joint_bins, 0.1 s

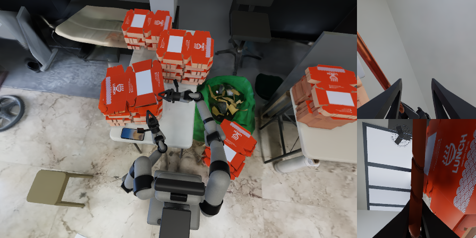R joints -50 -3 -28 -54 101 60 -10, 549 174 289, 8 99 -13, 21 -15 -97, 10. L joints 18 33 -29 -131 90 -65 -35, 418 226 282, 62 36 70, -61 -34 71, 40. Camera -35 14 1244, 41 2 -91, 10 -99 2

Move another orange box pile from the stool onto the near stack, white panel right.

128 128 128 128 128 128 128 0 128 128 128 127 128 128 129 113
